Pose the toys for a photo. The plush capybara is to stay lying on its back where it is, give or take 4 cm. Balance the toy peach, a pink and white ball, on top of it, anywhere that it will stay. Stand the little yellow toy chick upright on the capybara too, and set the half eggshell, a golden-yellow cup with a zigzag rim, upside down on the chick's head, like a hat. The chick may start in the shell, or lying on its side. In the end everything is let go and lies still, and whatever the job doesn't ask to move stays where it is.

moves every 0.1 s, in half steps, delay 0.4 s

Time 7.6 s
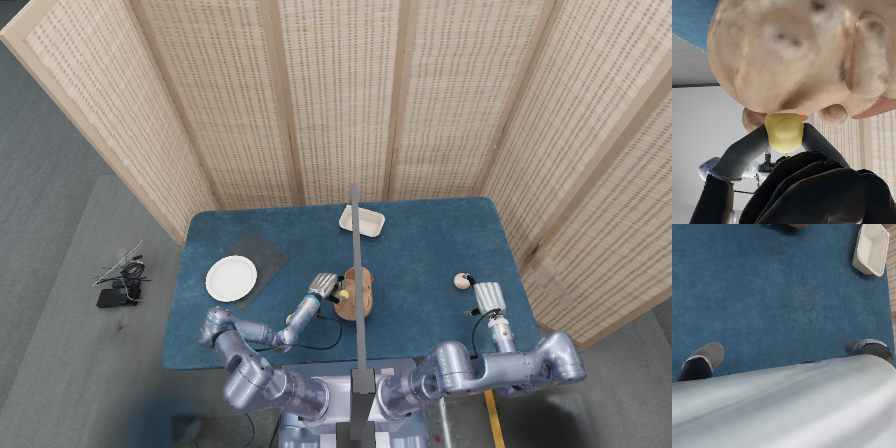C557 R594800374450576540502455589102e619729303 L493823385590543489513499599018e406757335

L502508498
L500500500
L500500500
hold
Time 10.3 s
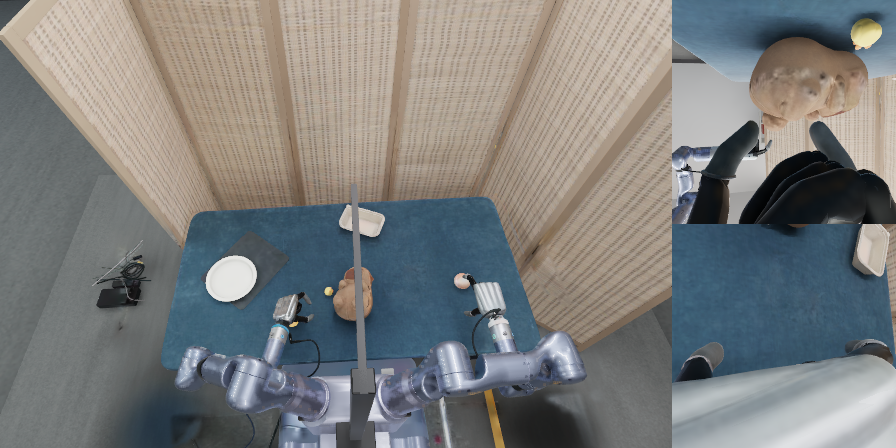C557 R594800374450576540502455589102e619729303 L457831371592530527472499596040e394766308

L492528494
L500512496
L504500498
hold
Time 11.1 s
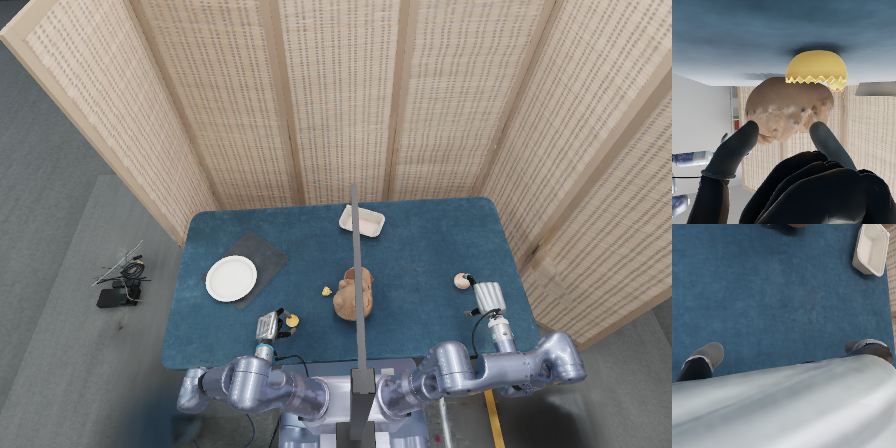C557 R594800374450576540502455589102e619729303 L445843366589528536462500593040e396770299

hold
hold
hold
L495506516
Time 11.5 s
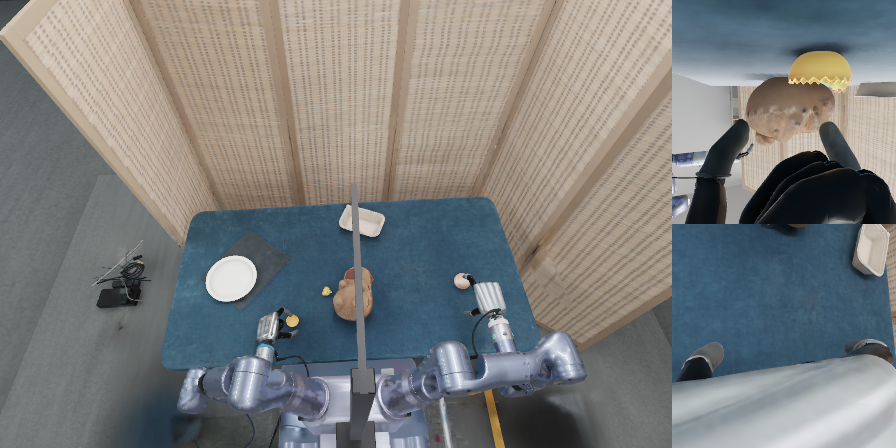C557 R594800374450576540502455589102e619729303 L445843365589528536462500593057e396771299

L492512530
L494528530
L499538522
L501540510
L502536506
L504528502
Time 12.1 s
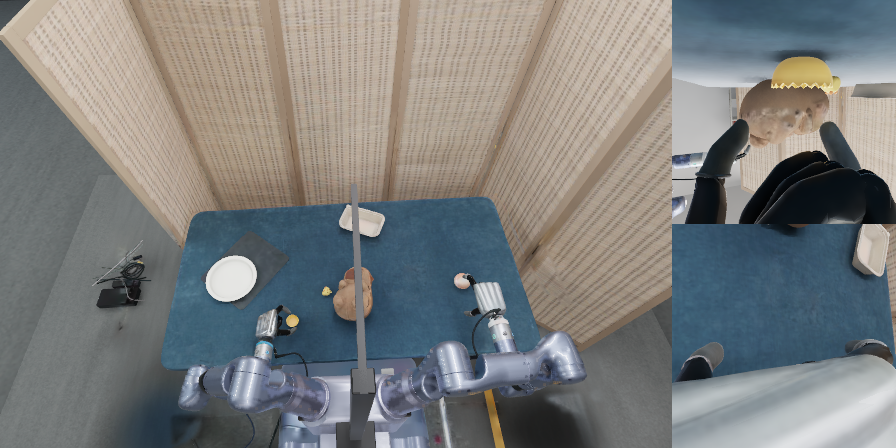C557 R594800374450576540502455589102e619729303 L444845370589528537462499592057e397772301

L506522500
L506512498
L504506498
L504502498
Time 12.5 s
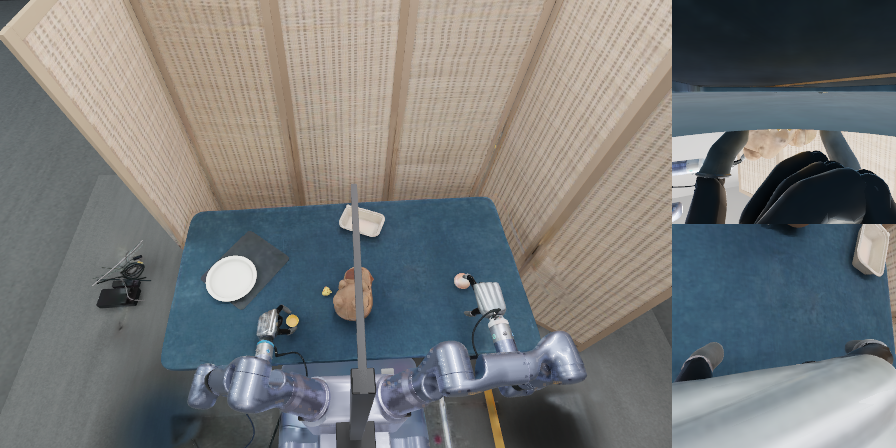C557 R594800374450576540502455589102e619729303 L443852371589528537462500592057e401775302

hold
L504500498
hold
hold
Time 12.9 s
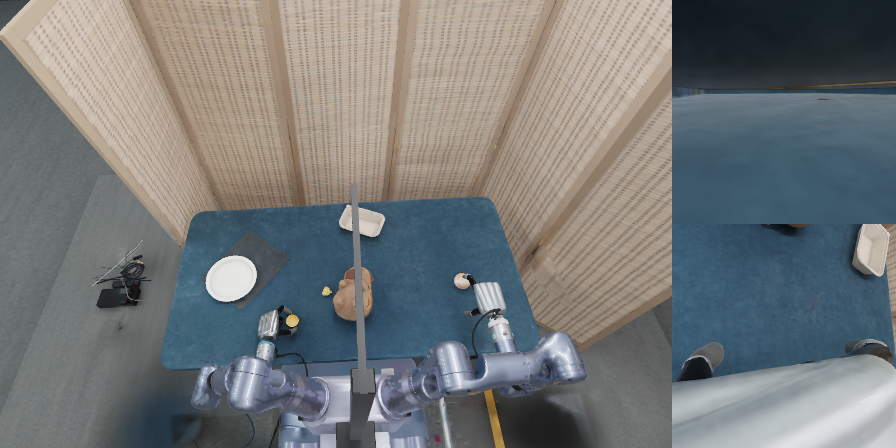C557 R594800374450576540502455589102e619729303 L443854371589528537462500592057e403776302

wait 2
L502500500500500498460
L500500500500500500460
L500502500500500500461
L500500500500500500462
L500500500500500500462
L500500500500500500462
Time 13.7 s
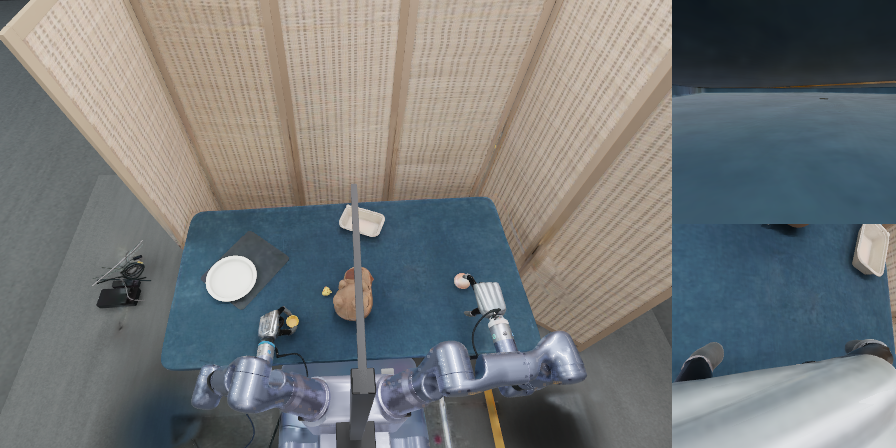C557 R594800374450576540502455589102e619729303 L444854371589528536462500593043e403776302

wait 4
L500486502502502508490
L498472502503504514490
L496468504509508528490
L494474504510514545490
L500478504513518555490
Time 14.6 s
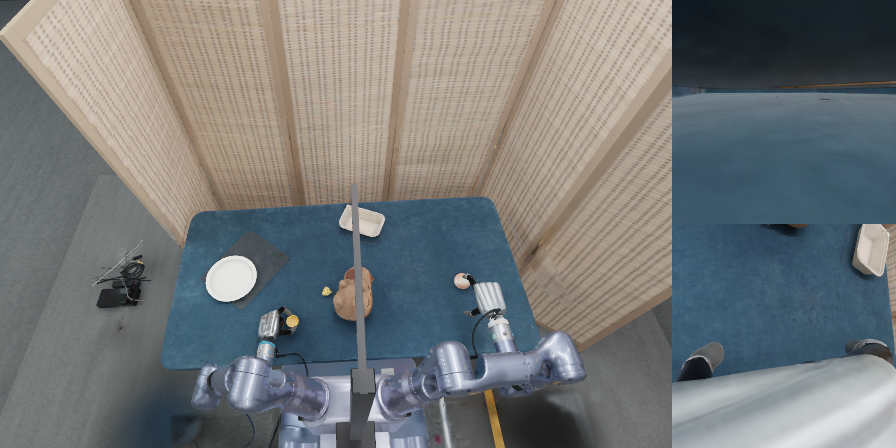C557 R594800374450576540502455589102e619729303 L444853371589530535463499593043e402776302

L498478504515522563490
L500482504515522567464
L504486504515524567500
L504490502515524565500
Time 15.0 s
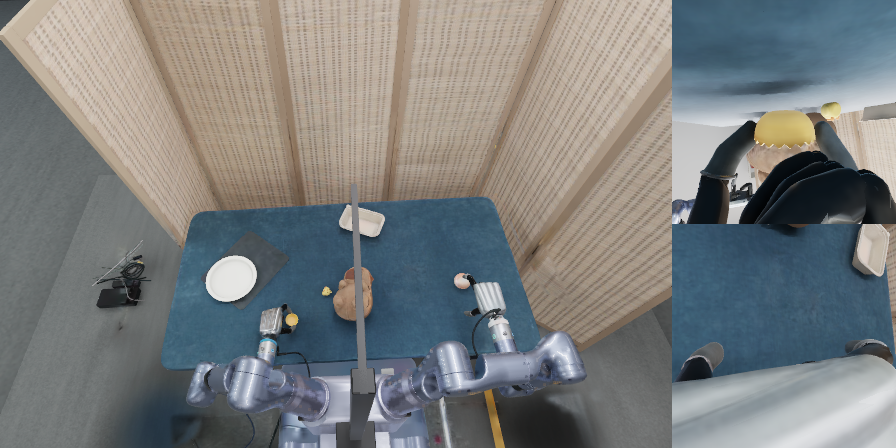C557 R594800374450576540502455589102e619729303 L443849371578555530476483596041e400774304

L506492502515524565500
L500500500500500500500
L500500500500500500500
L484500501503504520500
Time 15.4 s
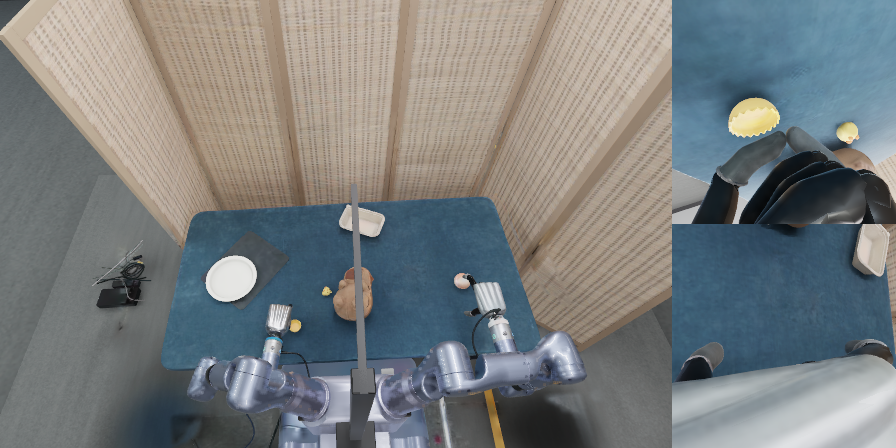C557 R594800374450576540502455589102e619729303 L442846372546585526506468595000e401774307

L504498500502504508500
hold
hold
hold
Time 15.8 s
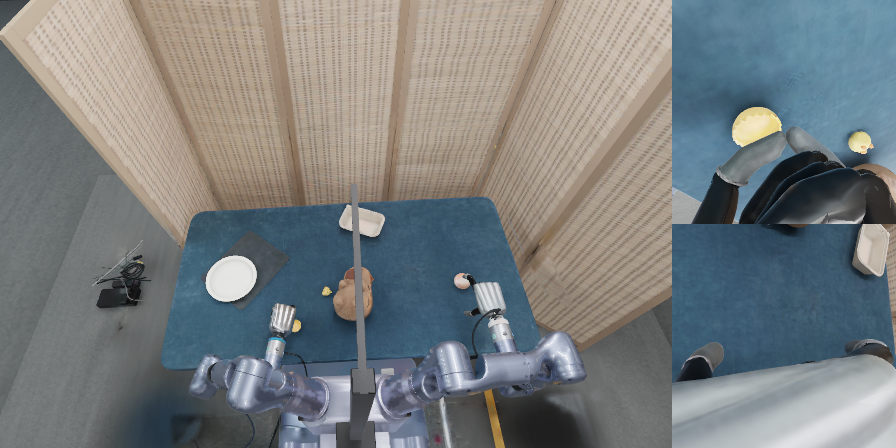C557 R594800374450576540502455589102e619729303 L442846372537589526514468594000e402774308

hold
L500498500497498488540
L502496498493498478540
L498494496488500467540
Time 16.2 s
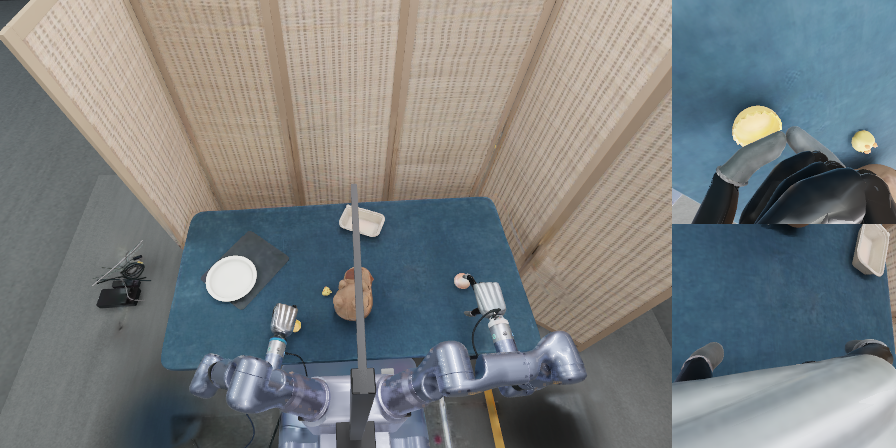C557 R594800374450576540502455589102e619729303 L442846372536590525514468594000e402774308

L500494494484500459530
L498494492481500449521
L501494488477500441510
L497496488477502445505
L497498488479502449500
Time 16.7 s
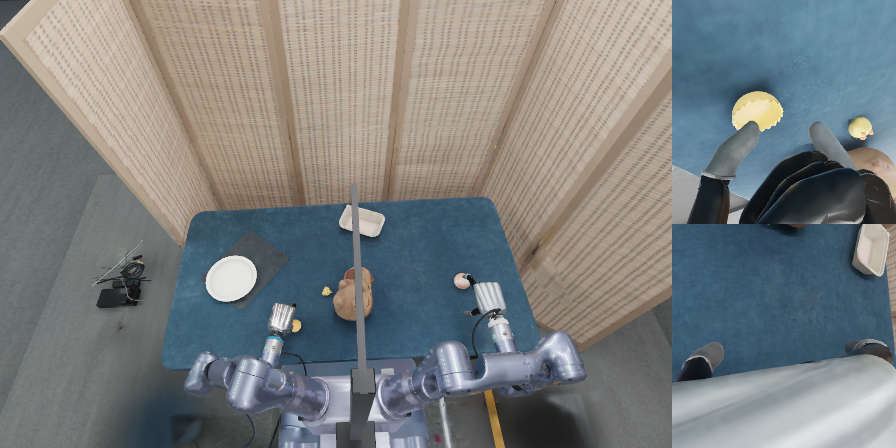C557 R594800374450576540502455589102e619729303 L444845371557580519506473596050e398770309

L499504490482502457500
L499506490484502463500
L500512492487502473500
L498520494493502484500
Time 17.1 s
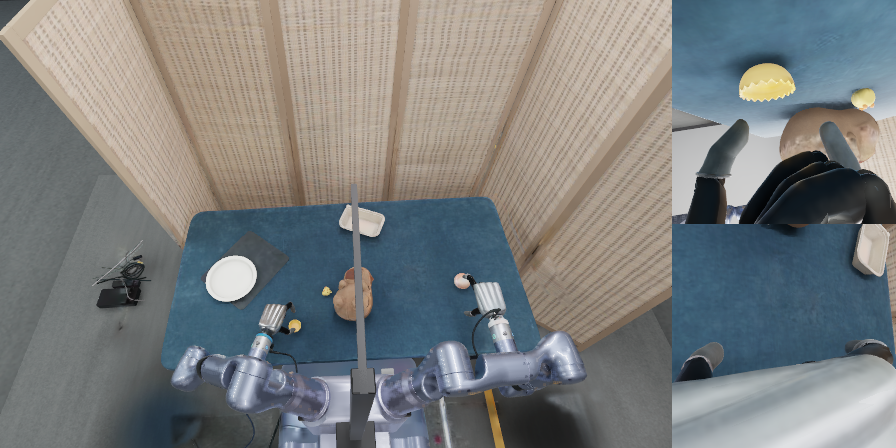C557 R594800374450576540502455589102e619729303 L446844368587548509496489599057e393764311

L502514496496502492500
L502508496
hold
hold
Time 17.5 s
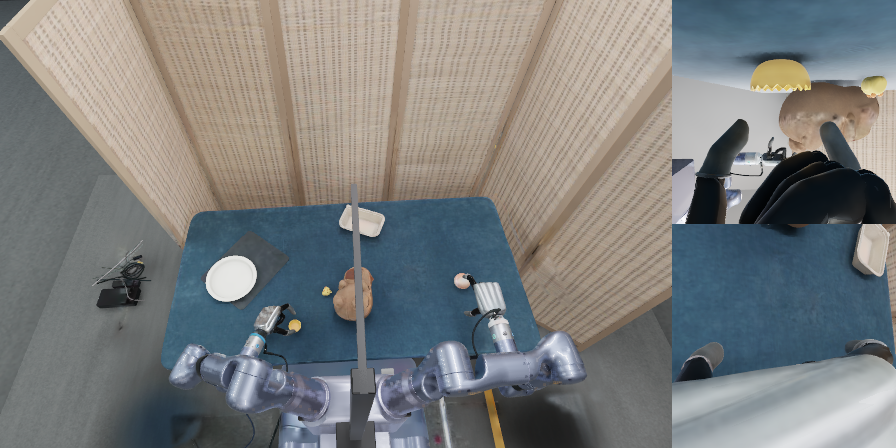C557 R594800374450576540502455589102e619729303 L445845367596528505495499600057e393763312

L502512498
L504524500
L504530500
L502528498
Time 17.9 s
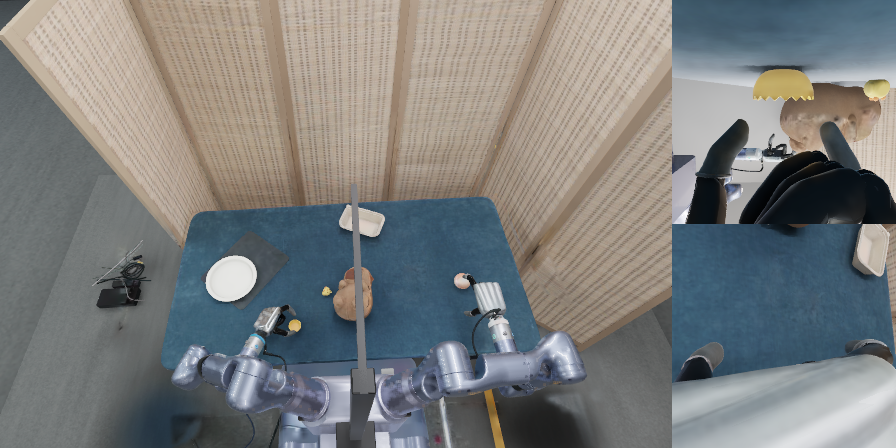C557 R594800374450576540502455589102e619729303 L446846367596528505495499600057e395765311

L502522498
L502518498
L500510498
L500504496
